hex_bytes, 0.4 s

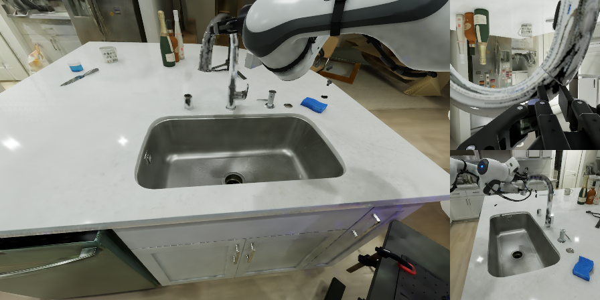R -22 113 656, -69 26 67, -69 0 -72, 18. Camera 474, 3 68 73, 100 -4 0

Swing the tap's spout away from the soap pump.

7D581B8E18157BA7FFCB9
